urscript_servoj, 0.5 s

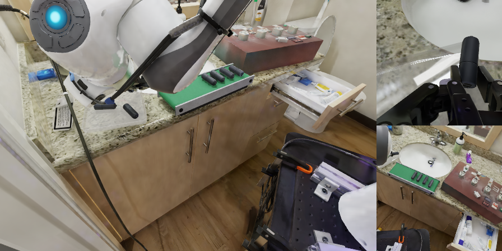R joints -19 31 29 -114 -83 126 -51, 32 664 51, 61 38 -70, 47 -88 -6, 23. Camera -309 314 354, 65 30 -70, 45 -89 4
servoj([-0.3326, 0.5346, 0.5122, -1.9816, -1.4490, 2.2016, -0.8937])
rq_move(188)

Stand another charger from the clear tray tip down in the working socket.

servoj([-0.3997, 0.3359, 0.4750, -2.1277, -1.4677, 2.2469, -0.4912])
rq_move(255)
